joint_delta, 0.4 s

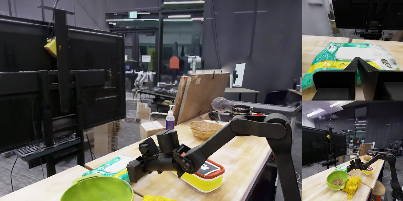R joints -3 107 58 31 3 1, 530 -36 68, 95 -10 -29, -11 -99 1, 0. Camera 156 565 432, 44 -88 -18, -90 -44 1

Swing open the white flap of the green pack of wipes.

R499564537531496499500
